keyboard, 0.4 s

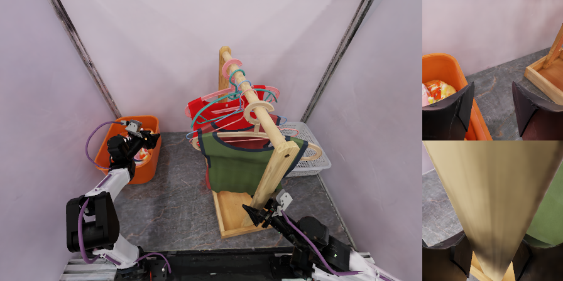R 127 597 235, -69 4 72, 72 1 69, 44. L -290 586 567, 40 -2 92, 92 0 -40, 51. Camera 848, -1 75 66, 100 2 0

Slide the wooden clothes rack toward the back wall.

R> d30 r2 w2 q3 x44 L> d39 f9 w24 e6 l1
